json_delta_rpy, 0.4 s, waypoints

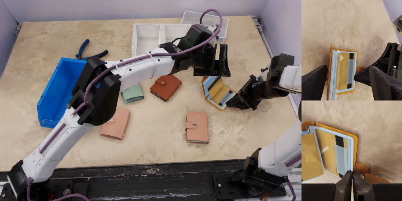R 287 -321 16, 42 30 -86, -57 -65 -51, 0. L 365 -274 89, 32 -77 -54, -50 -63 60, 64. Camera -119 -15 702, 53 -2 -85, -4 -100 0

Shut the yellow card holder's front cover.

{"right": {"position": {"x": -4.2, "y": 2.3, "z": -4.1}, "rotation": {"roll": 0.0, "pitch": 1.2, "yaw": 0.5}}, "left": {"position": {"x": -15.8, "y": -9.7, "z": 6.6}, "rotation": {"roll": -2.1, "pitch": 1.9, "yaw": -1.4}, "grip": 0.67}}
